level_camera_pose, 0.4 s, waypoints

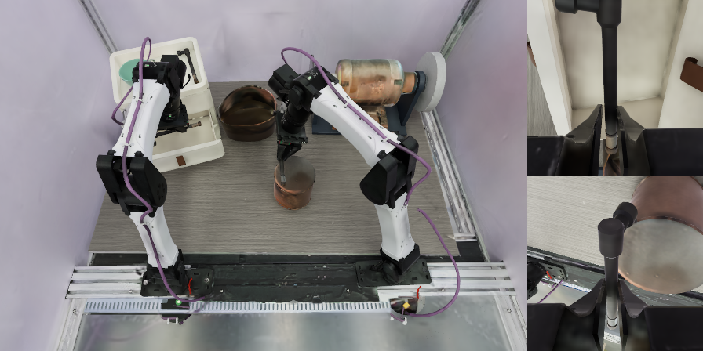R 22 711 465, -29 96 3, 96 28 5, 11. L -272 709 566, -32 93 16, -27 -25 93, 11. Camera 909, -3 87 49, 100 4 0
R506678366471596503596528505011 L432677392468593516473475593011

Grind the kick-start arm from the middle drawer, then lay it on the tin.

R506687367478598502597522504000 L432677391468593516473475593000
